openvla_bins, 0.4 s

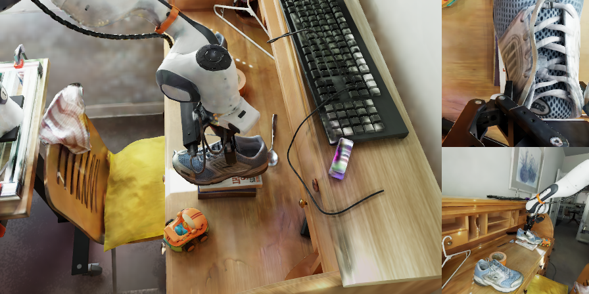R 25 9 1074, 12 54 83, -10 -83 55, 74. Camera 1171, 0 -55 -83

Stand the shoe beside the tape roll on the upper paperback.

128 128 128 128 128 128 97
